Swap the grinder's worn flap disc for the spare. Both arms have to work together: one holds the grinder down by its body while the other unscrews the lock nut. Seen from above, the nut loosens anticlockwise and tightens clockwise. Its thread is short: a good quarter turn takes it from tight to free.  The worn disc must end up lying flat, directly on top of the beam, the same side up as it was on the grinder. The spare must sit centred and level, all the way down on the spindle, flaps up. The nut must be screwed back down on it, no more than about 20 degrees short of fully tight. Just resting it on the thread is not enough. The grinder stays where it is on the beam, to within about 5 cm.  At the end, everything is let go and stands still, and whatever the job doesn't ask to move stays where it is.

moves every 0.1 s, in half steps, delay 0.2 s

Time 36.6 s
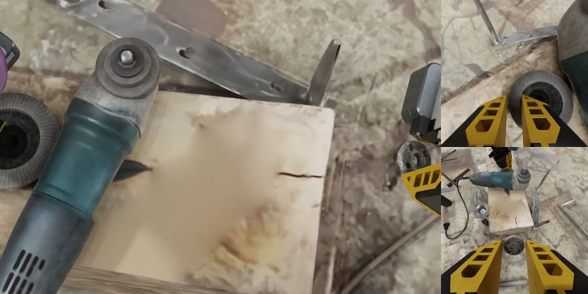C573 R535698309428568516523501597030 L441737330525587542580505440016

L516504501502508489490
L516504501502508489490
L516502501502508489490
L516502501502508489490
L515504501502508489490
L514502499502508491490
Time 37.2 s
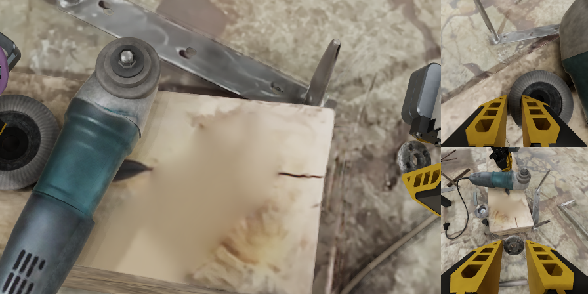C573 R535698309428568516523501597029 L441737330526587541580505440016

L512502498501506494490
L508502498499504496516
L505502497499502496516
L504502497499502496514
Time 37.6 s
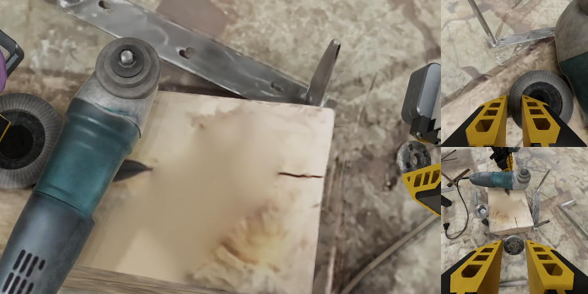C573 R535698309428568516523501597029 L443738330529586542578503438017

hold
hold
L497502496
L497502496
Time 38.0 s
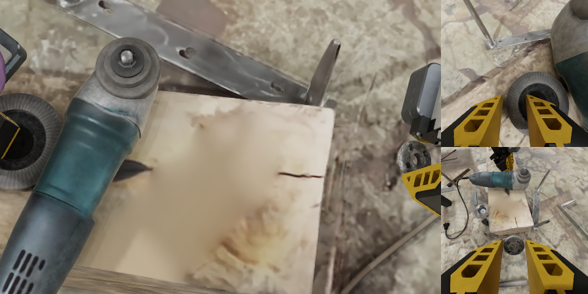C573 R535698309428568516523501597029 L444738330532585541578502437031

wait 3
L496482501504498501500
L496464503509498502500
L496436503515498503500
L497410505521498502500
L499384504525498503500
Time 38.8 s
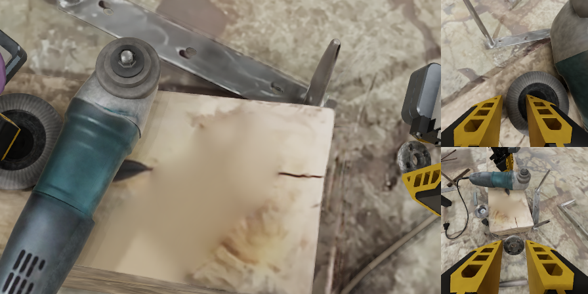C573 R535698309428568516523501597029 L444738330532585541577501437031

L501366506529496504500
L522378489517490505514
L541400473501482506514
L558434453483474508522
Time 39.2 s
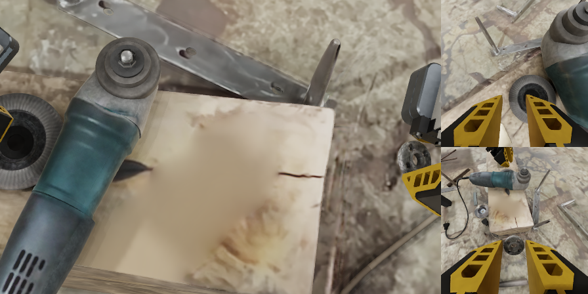C573 R535698309428568516523501597029 L444725331531581550578509438038

L566454443473468508515
L537458460481470508508
L521450463486468511516
L513446465488468513516
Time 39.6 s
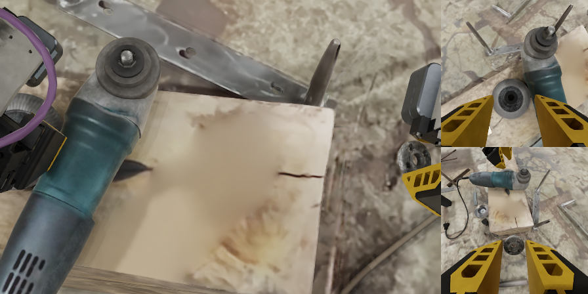C573 R535698309428568516523501597029 L455723324527586543581504441059

L517446462488470513509
L518446468494476509500
L512446469496478509514
L501444475498478511513
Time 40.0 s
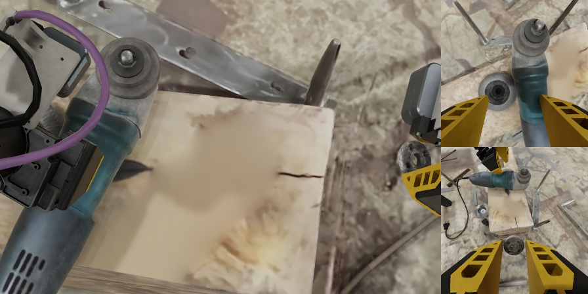C573 R535698309428568516523501597029 L460723318519592536586502450075

L500442480502480510507
L501440484504482509500
L501442484506484509500
L501442485506484509500
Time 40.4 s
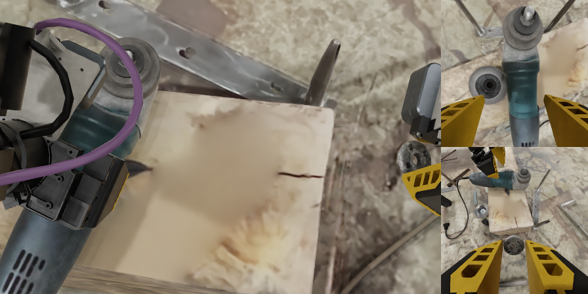C573 R535698309428568516523501597029 L462723314514594532589502454087

L501440485506484509500
L500440490508486507500
L495440495509488506500
L491442498509490504500
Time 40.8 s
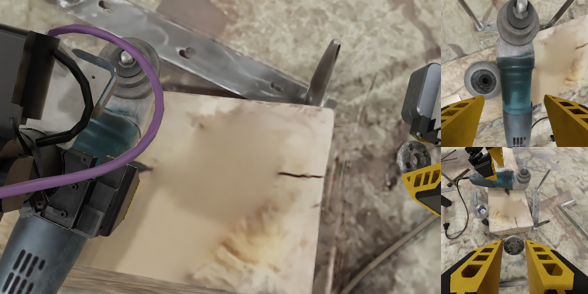C573 R535698309428568516523501597029 L463723312511595530590503457087

L492442500511492504500
L492442500511492504500
L492444502511492504500
L494450501511494504500
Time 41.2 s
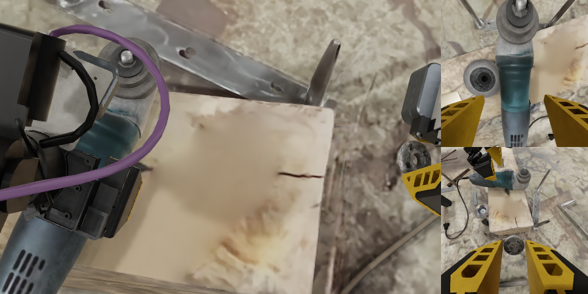C573 R535698309428568516523501597029 L463722311510595529591503459087

L498468500507496503500
L497492496
L498508498
L500510498
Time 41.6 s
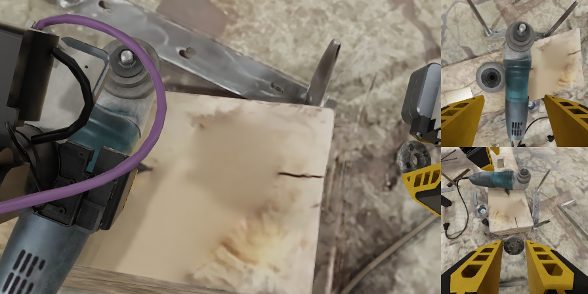C573 R535698309428568516523501597029 L463714312508593535592507462087

L500510502
L500508502
L502508502
L502508502
L502508502
L500508502
L500508502
L502508502
L502508502
L500506502
L500506502
L502506502
hold
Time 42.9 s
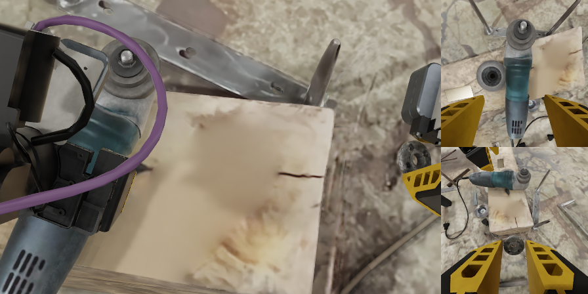C573 R535698309428568516523501597029 L463715311507594534592507463087

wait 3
L502518500496502501500
L506536499492504502500
L506554499487506505500
L507564496485506505500
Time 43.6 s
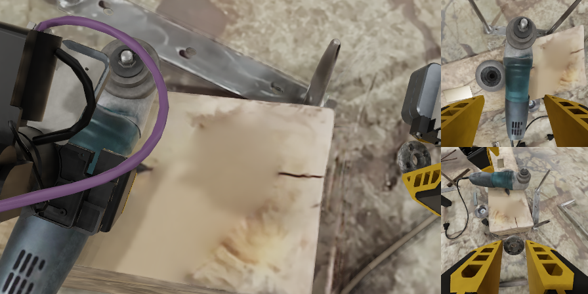C573 R535698309428568516523501597029 L463716311506594533592507462087

L505564497485506505496
L504556497487504505500
L502552498489504504494
L502550498489504504500
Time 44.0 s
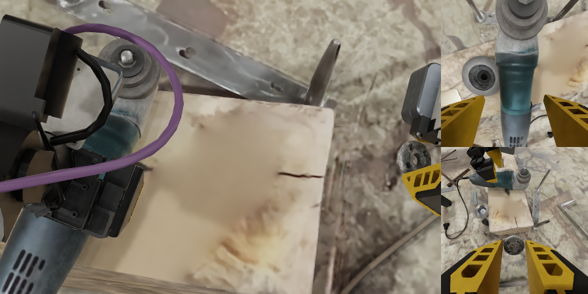C573 R535698309428568516523501597029 L463726311504597524592506461085

L502534498492504502500
L502518498
L502504500
hold
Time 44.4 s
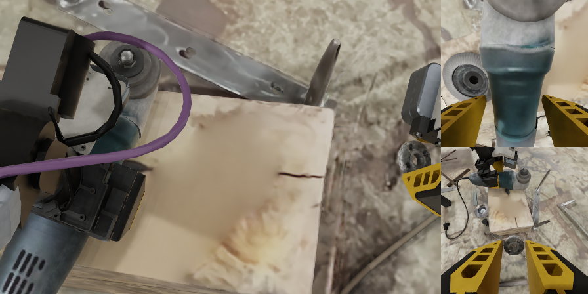C573 R535698309428568516523501597029 L463733310502598518592505461081

hold
hold
hold
L502500498500502500460
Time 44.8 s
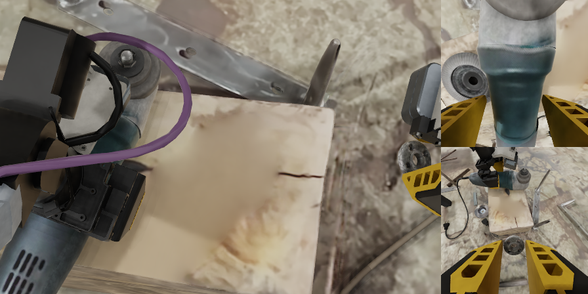C573 R535698309428568516523501597029 L463733310502598518591505460081

L502500498500500500460
L496500501500498502460
L494500501500498502460
L494500501500498502460
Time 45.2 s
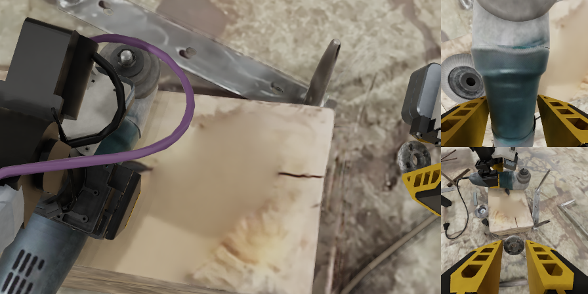C573 R535698309428568516523501597029 L464733310503598518591504459066

L496498501
L496494501502498500490
L496488501
L498484500504500499490
L498476500506500499490
L498468500508500498490
L498460500510500498490
L500452500514500497490
L500448500514500497490
L498444500516500497490
L496444501514498497490
L496444501514498497490
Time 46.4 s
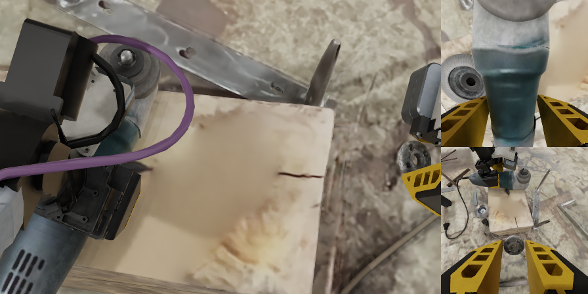C573 R535698309428568516523501597029 L464733310504598518591505459066

L498444500514500497490
L498444500514500497490
L498444500514498497490
L496444501514498497490
L496444501512498498490
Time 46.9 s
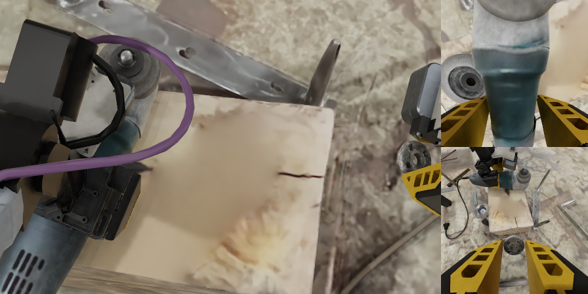C573 R535698309428568516523501597029 L464733310504598519591505459066

L498446502512500498490
L501446504512500498490
L502448508513500495490
L505450515515500495490
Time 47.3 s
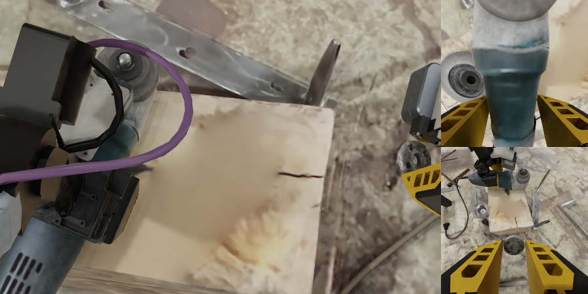C573 R535698309428568516523501597029 L463733309503598518591505458066

L510456529519500492490
L514464536521500492490
L513476534517500492490
L513486532513500493490
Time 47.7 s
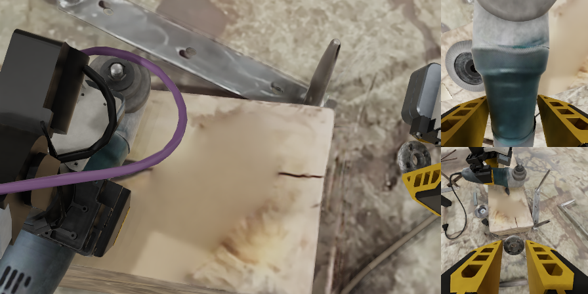C573 R535698309428568516523501597029 L462729305501598517591506459066

L512490530511500494490
L511490524509500496490
L510492520507500496490
L508494517505500497490
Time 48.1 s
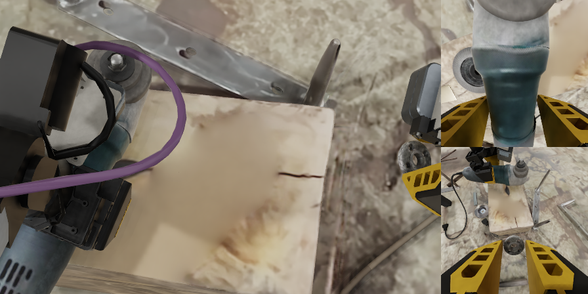C573 R535698309428568516523501597029 L462728307503598521591506459066

L505498513
L504502507
L504506501
L502506500
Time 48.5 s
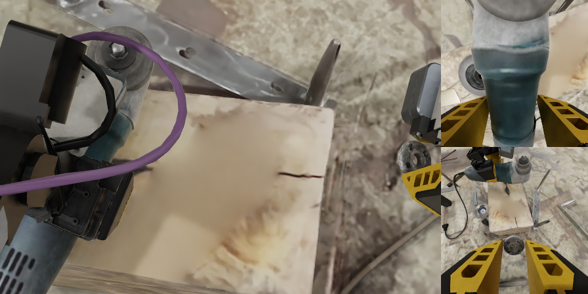C573 R535698309428568516523501597029 L463726310504597525591507459066

L502506500
L506508499498506500490
L512508498496514501490
L518508498496524503490
L524508497495532503490
L529514492491538504490
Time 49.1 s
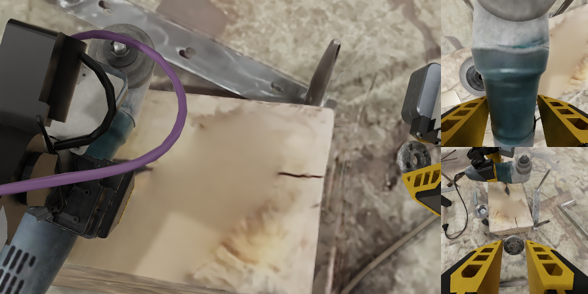C573 R535698309428568516523501597029 L464725311505597526590507457066

L531524483487540507490
L532536477483542508490
L529542472479542508490
L528540470479544508490
